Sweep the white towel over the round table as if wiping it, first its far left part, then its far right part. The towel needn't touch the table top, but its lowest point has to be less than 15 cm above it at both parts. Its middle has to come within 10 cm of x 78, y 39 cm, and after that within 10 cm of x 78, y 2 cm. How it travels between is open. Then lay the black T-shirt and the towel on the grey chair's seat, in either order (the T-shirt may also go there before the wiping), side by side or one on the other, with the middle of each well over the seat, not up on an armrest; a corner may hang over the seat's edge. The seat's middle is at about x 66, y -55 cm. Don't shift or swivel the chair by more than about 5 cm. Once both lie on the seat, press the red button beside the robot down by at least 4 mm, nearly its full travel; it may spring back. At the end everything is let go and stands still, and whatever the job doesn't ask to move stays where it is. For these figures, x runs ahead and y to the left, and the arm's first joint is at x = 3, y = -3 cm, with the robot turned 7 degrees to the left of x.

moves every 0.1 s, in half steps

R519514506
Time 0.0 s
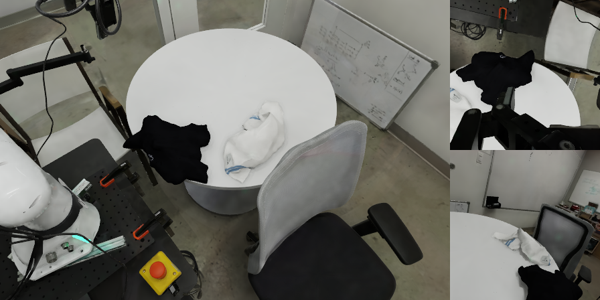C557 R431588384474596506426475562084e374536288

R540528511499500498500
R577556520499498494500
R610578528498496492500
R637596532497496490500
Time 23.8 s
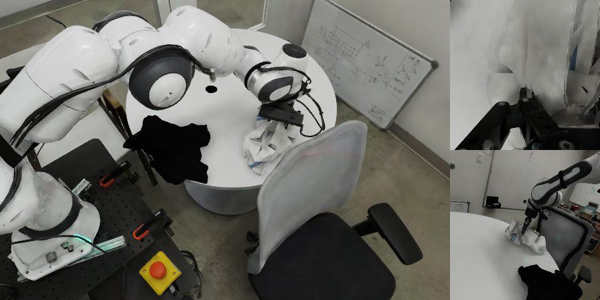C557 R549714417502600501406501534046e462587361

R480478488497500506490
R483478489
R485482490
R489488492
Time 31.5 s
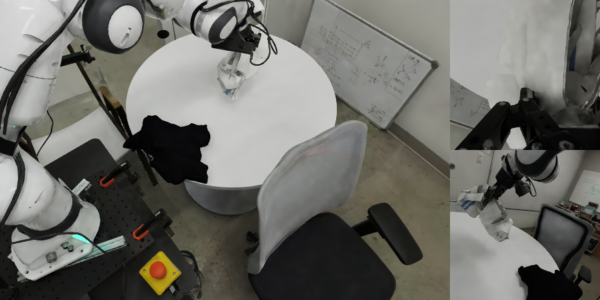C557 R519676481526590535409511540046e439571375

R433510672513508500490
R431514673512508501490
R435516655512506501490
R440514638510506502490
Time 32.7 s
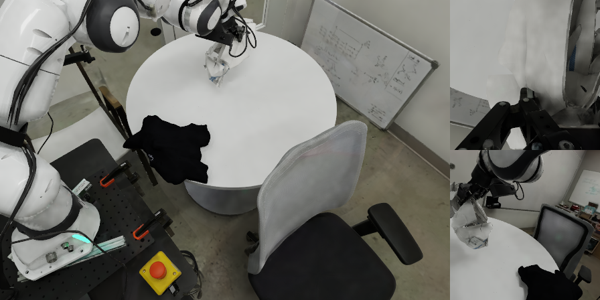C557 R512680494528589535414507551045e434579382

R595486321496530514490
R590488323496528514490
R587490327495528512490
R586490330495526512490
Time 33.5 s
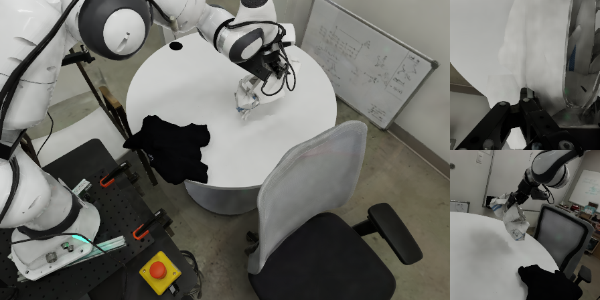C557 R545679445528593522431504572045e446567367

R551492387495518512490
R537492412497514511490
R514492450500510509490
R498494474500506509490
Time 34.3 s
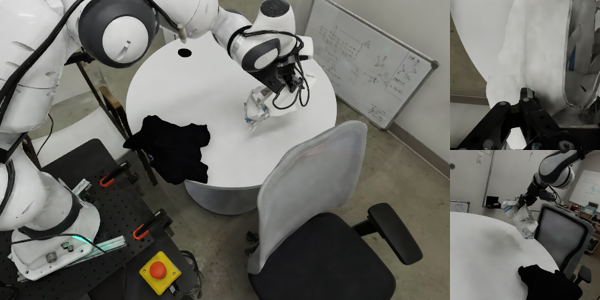C557 R553679432526595518437503577045e449566362

R488492495
R491494496
R494498494
R497500495
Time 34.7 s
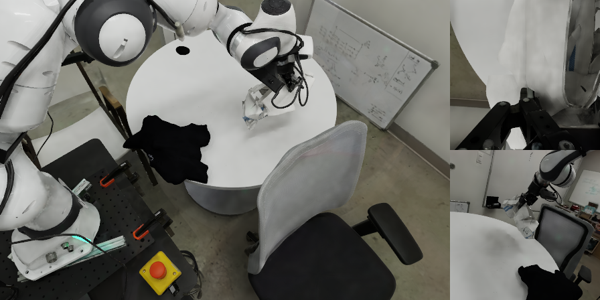C557 R551678432525595518437502578045e448565362

R501502497
hold
hold
hold
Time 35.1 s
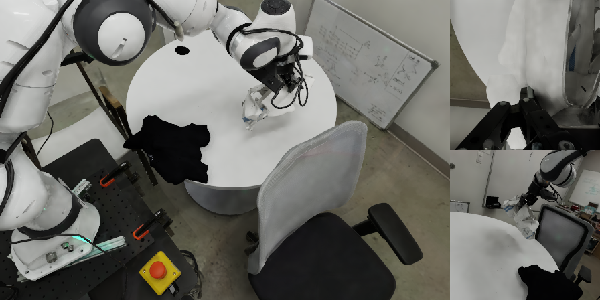C557 R551678431525595518437502578045e448565362

hold
hold
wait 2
R496476493
R491450482
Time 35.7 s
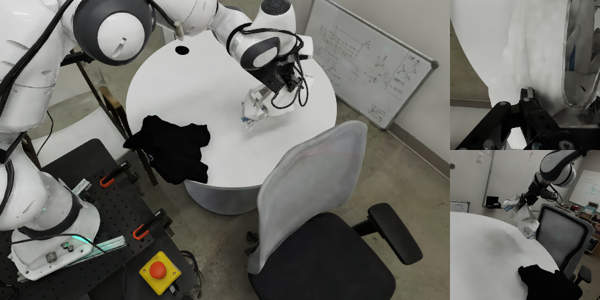C557 R551678431525595518437502578045e448565362

R478402467
R464364449500502500490
R450332436501504502490
R441316427
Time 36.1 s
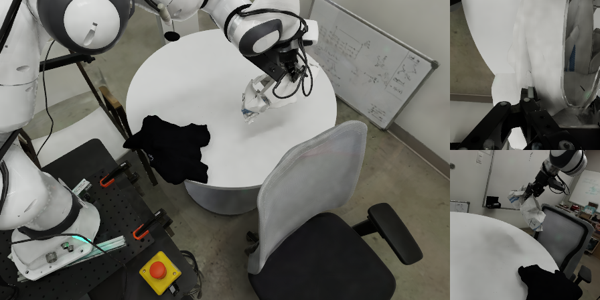C557 R550659426526595519438501579044e441554356

R435312421
R434316418496504502490
R439324410
R445330405496506500490
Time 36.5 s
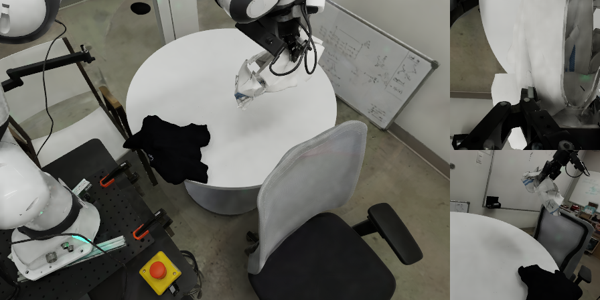C557 R543631416524595519439500579044e430539343

R458340391497506499490
R470348380496508497490
R488364362498510496490
R501378348497510495490
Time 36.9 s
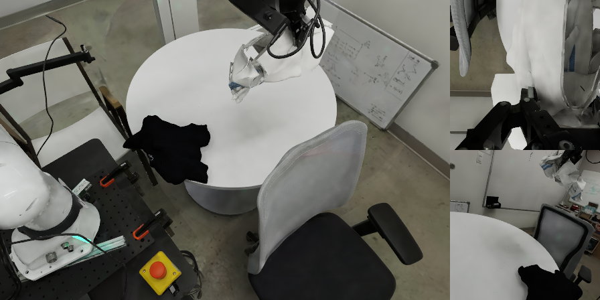C557 R539607400524595520442498581044e419532330

R517402332499512489490
R531420323500514487490
R541446317501514484490
R549462315501514484490
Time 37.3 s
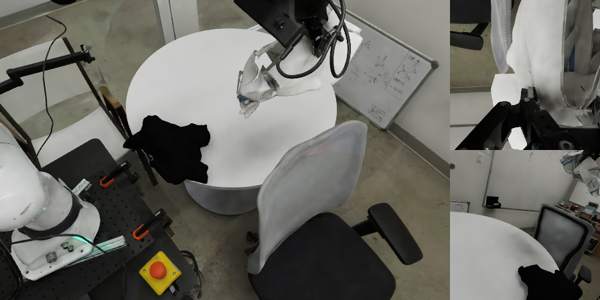C557 R544595374530593520448498585044e412529319

R559478317501514484490
R571488322502512483490
R578494327502512483490
R582498330504512482490
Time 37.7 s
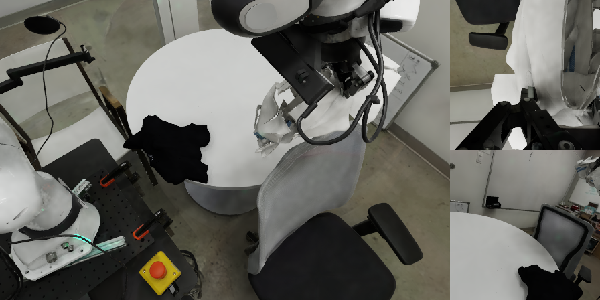C557 R552593346536591520453499588044e411528314

R584500331504514482490
R591504330504514482490
R596520331501514481490
R601532331501516481490
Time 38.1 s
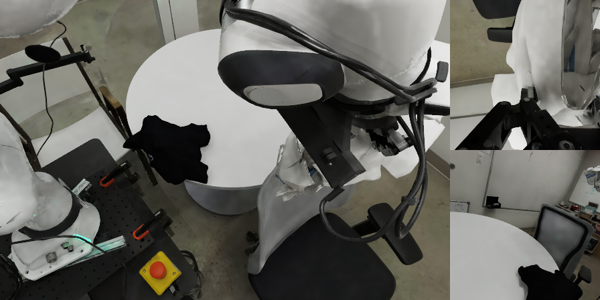C557 R560595320543588523459496591044e414529312

R603560339498514483490
R603586348496514484490
R596620370492506489490
R589646387489498492490
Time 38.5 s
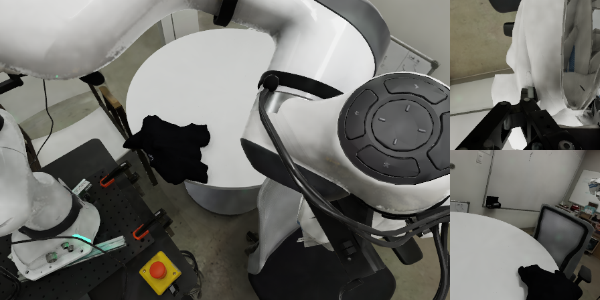C557 R568605301548584524463494593044e423531314

R578668413488494495490
R571682433487492498490
R561690454487492498490
R553694467490492498490
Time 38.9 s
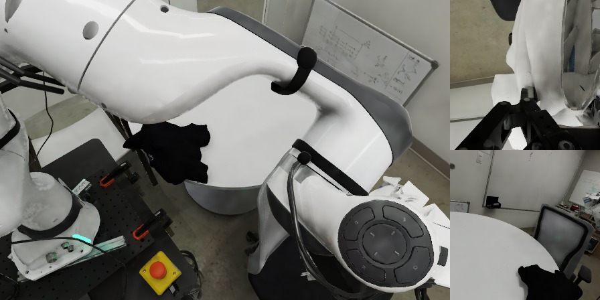C557 R573630292547584525459496591044e439539318

R549696474490492498490
R545696474492492498490
R544696472492492498490
R543698470492492498490
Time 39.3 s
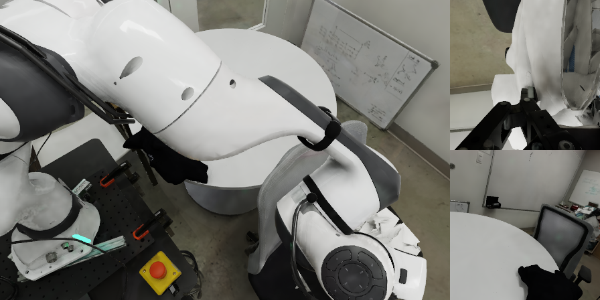C557 R575662291545585527453496588044e454551318

R541700471492492498490
R541702471492492498490
R539704475494492497490
R538706478495492496490
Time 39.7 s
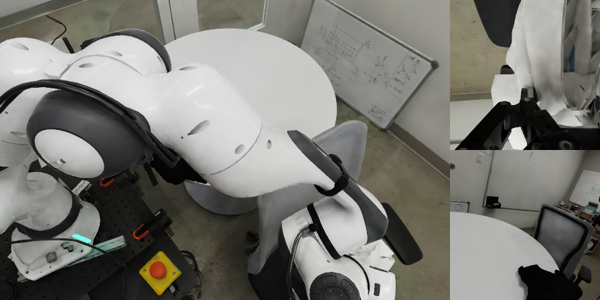C557 R576687290543586528449497586044e465564316

R534708479496492493490
R531710481498494492490
R526710486497494490490
R523710488499496489490
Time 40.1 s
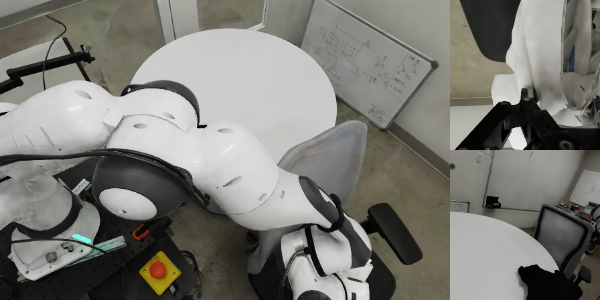C557 R576719290542585532443497582044e475586310

R520708491501496488490
R519706492501496488490
R519686490501498488490
R520666487499500489490
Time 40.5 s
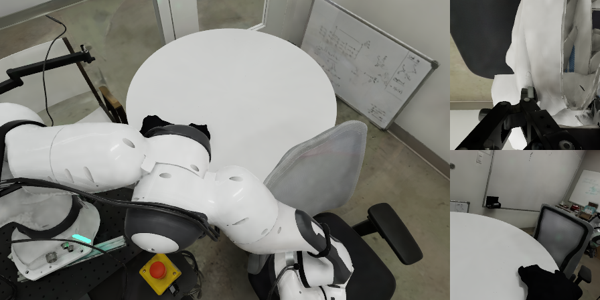C557 R574746292542583536439497579044e478607306

R526642484498502492490
R527624483498504492490
R527604483498506492490
R525592482499506494490
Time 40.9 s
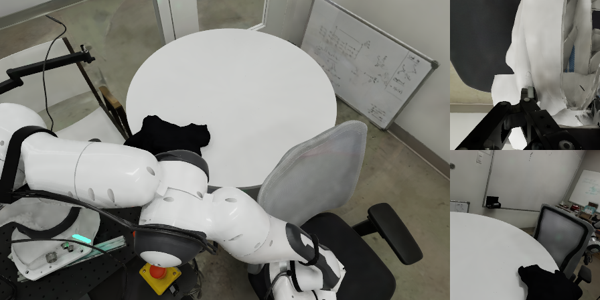C557 R575762293543582536438498578044e476625305

R521566480498508496540
R517542477498508496540
R507532476497506499540
R502526474498506501533
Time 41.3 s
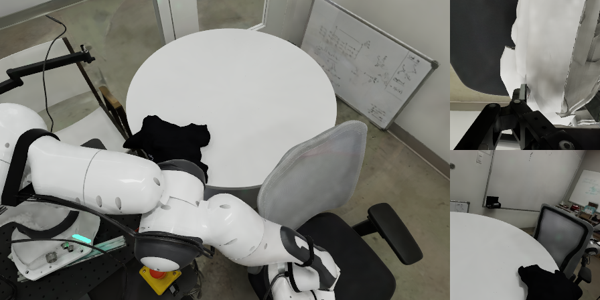C557 R577766293545581537438499578064e474633304

R502520474498506501525
R501518477496506502517
R500516482498506501508
R501512488
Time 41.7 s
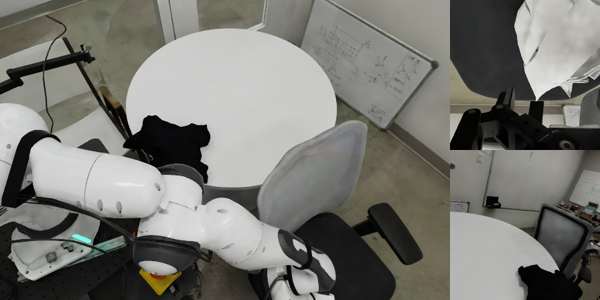C557 R577768290545582535439499579085e473635303

R503506496
hold
R504498503
R502496504
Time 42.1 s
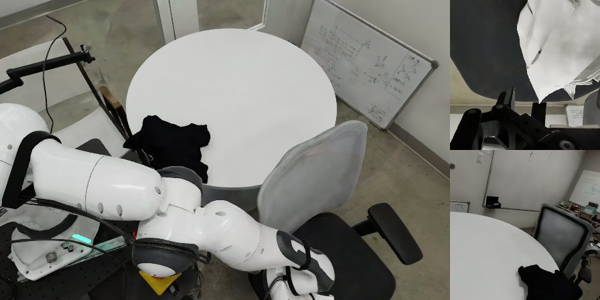C557 R577769290546582534441500580084e472637303

R499496503
R496498502
R496498500
R496498500
R496498500
R496498500
R496498502
R496498502
R496498502
R496498502
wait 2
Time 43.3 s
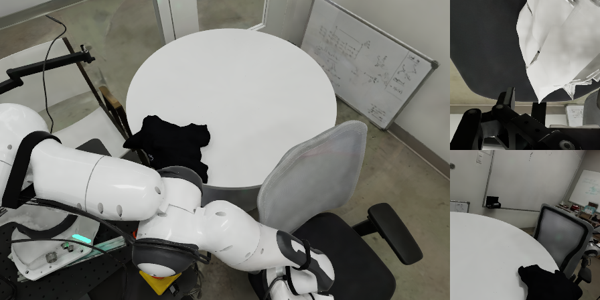C557 R577769290546582534441500581084e472637303

hold
hold
hold
hold
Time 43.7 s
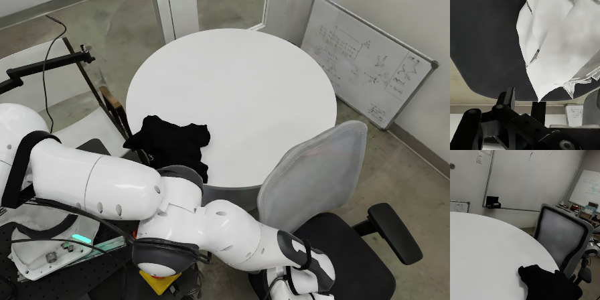C557 R577769290546582535441500580084e473636303

hold
R501474502498498501500
R501446502496496500500
R503396505491492500500
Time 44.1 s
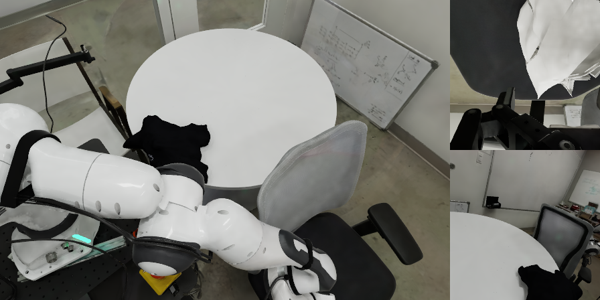C557 R577766290546582534439501579084e474632303

R502354508488490502500
R498320513487488505500
R491302516483486507500
R480298513482484509500
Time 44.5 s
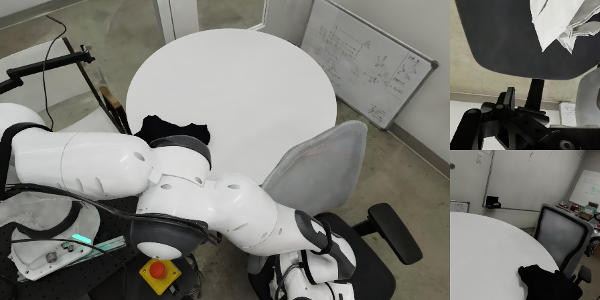C557 R582742292545583532434507575084e478610306

R471300509482486509500
R467302506482488509500
R468306503483490511500
R471306504485490510500
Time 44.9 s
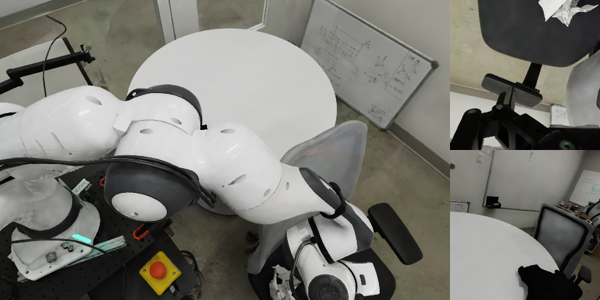C557 R582713293541587527428514568084e474584313

R475306509487490509500
R477306512487490509500
R477306512489490508500
R474308519487488509500
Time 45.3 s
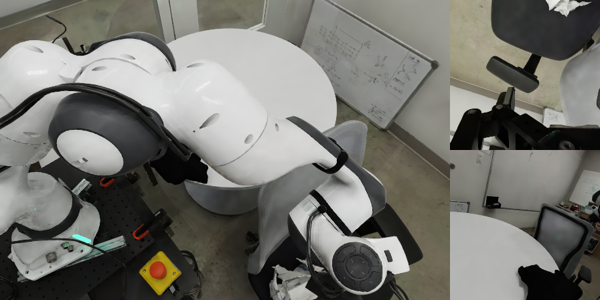C557 R581684295538590522422518560084e465565319

R467308524487488509500
R454314538484488508500
R442320549484486508500
R422336566484476508500
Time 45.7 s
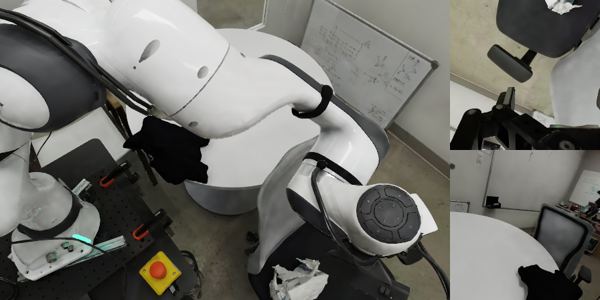C557 R577660299534592517417521552084e454551323

R408350578482466509500
R389374590482452509500
R375390598483442507500
R363416604484438508500
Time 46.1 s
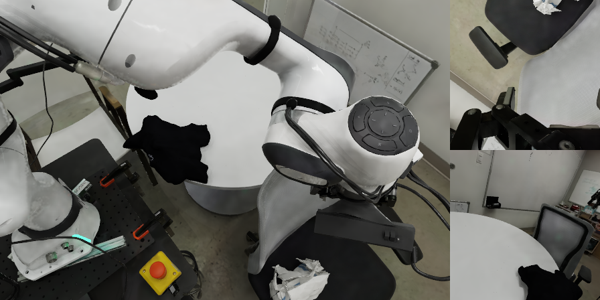C557 R562639315526596514405522523084e435537323

R353432607485434506500
R350452609485436506500
R348466610487436505500
R349478612487438505500
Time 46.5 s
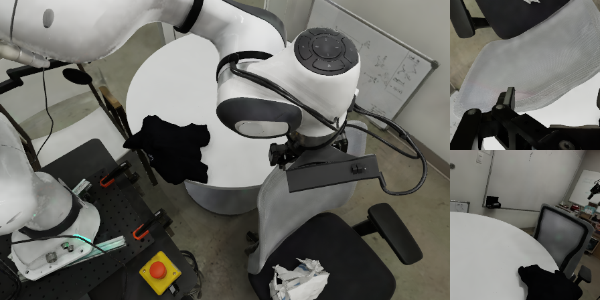C557 R540634334517598513403519487084e417530317

R350482609487440505500
R352490606487440505500
R355494602485440506500
R357502598484440504500
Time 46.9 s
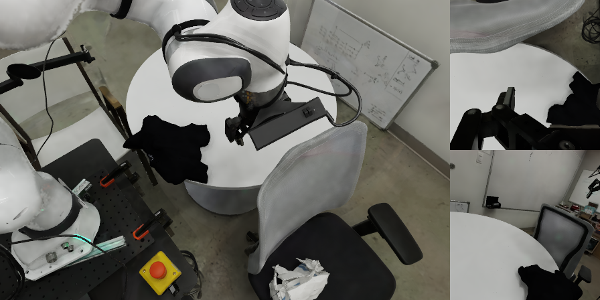C557 R516635352510599510412514454084e404528311

R360510595484440504500
R363520591484438504500
R363526588484436504500
R367536586488444504500
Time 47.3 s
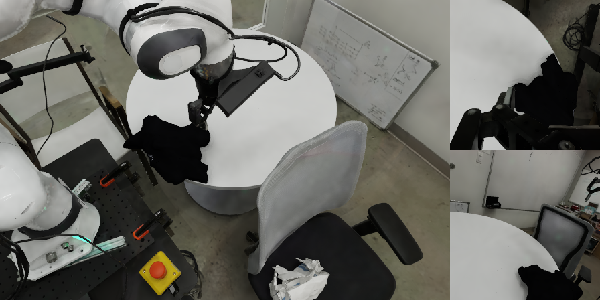C557 R495639367505600505431508428084e397528307

R369542586492452502500
R373552581494458501500
R379560583497460499500
R383570582501460497500
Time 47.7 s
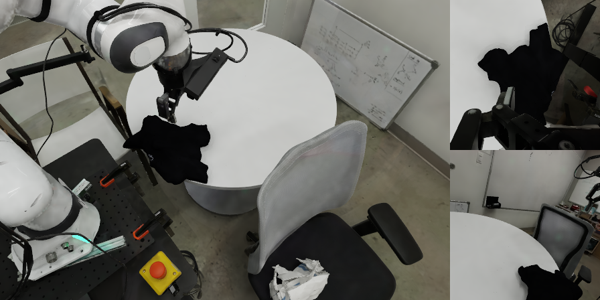C557 R472649380502600501453501412084e395528306

R386576583502462499500
R387586582502462499500
R388596584503464501500
R389606586502464504500
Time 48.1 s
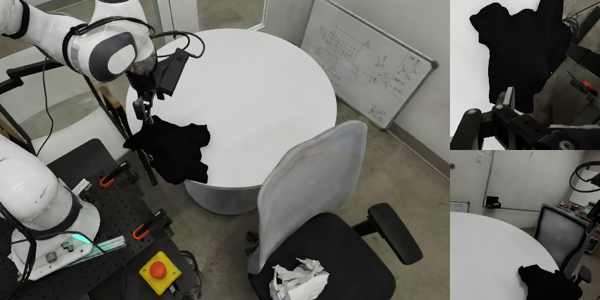C557 R448663390503600500478501402084e396528311

R389614586500464504500
R390618588500464504500
R392620591500466504500
R402612588498470505500
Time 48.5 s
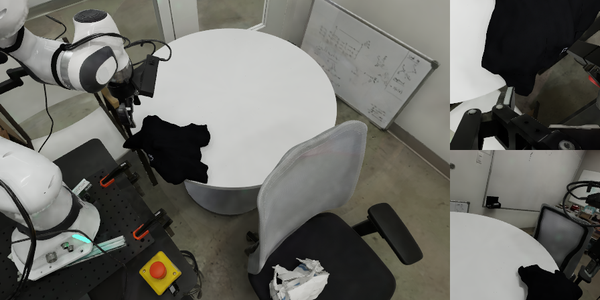C557 R428679398502600500502500400084e401528326

R413604584498474505500
R439584578500482504500
R460568573500490504500
R485546562
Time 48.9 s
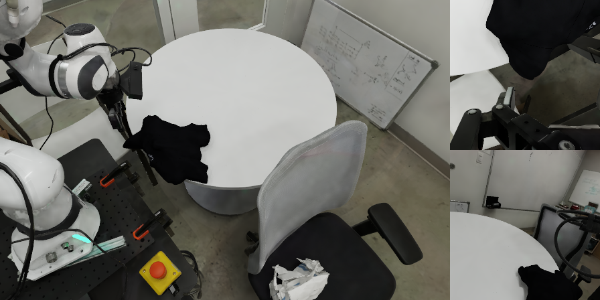C557 R415690403500600499516499401084e404531341

R504528554
R515516549503506501500
R517508545504506500500
R515506537504506500500
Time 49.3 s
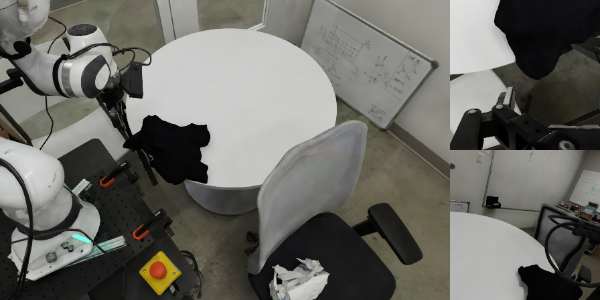C557 R415692406500600499517499401084e405533345

R514504526502506499500
R510504515
R506502506
hold
